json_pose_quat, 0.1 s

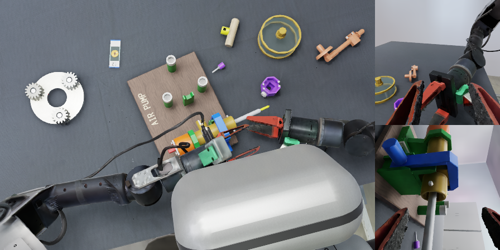R 293 -118 99, 41 90 -15, 17 9 98, 67. L 249 -77 202, 17 -99 -1, -99 -17 -1, 42. Camera 166 75 1037, 17 -5 -98, -26 -96 0
{"right": {"position": [0.293, -0.118, 0.099], "rotation": [0.100, 0.204, 0.730, 0.645], "gripper": 0.067}, "left": {"position": [0.249, -0.077, 0.202], "rotation": [0.451, 0.542, -0.459, 0.541], "gripper": 0.042}}

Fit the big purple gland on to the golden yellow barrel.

{"right": {"position": [0.305, -0.121, 0.105], "rotation": [0.038, 0.205, 0.769, 0.604], "gripper": 0.068}, "left": {"position": [0.249, -0.077, 0.201]}}
